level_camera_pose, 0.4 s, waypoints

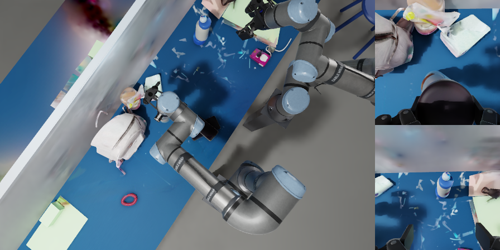R 221 1028 521, -41 87 29, 57 0 82, 88. L -107 1244 218, -13 99 9, 56 0 83, 70. Camera 1452, 0 99 11, 100 0 0
R555757380459587529557500582088 L473811305487599509556500583070

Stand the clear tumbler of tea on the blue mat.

L483818320486599510556499583060
